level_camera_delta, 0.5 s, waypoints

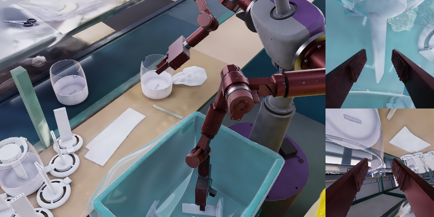R -15 769 1046, -72 69 -6, -4 -12 -99, 40. L 178 1180 615, 6 96 -26, -27 -24 -93, 43. Camera 950, 0 70 72, 100 0 0

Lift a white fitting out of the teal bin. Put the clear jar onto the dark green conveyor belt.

R482518498500500500499 L502525493500500500501
